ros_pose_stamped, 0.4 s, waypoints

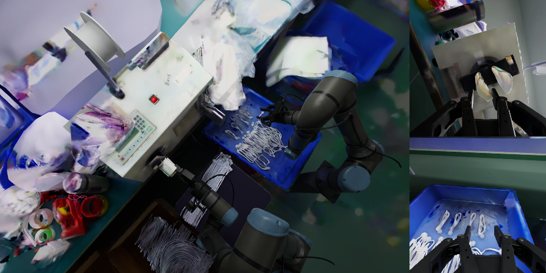R 506 -364 -149, 75 17 -64, 22 -98 0, 53. L 629 198 151, 100 -1 2, -2 -27 96, 40. Camera 477 189 1147, 14 -18 -97, -77 -64 0
right_pose: {position: {x: 0.5065, y: -0.3635, z: -0.1492}, orientation: {x: -0.901, y: -0.100, z: -0.420, w: 0.047}}
right_gripper: {position: 0.0526}
left_pose: {position: {x: 0.6290, y: 0.1985, z: 0.1508}, orientation: {x: 0.558, y: 0.420, z: 0.569, w: 0.434}}
left_gripper: {position: 0.0403}

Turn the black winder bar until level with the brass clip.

right_pose: {position: {x: 0.5065, y: -0.3634, z: -0.1493}, orientation: {x: -0.901, y: -0.100, z: -0.420, w: 0.047}}
right_gripper: {position: 0.0523}
left_pose: {position: {x: 0.6290, y: 0.2153, z: 0.1377}, orientation: {x: 0.628, y: 0.323, z: 0.630, w: 0.323}}
left_gripper: {position: 0.0400}
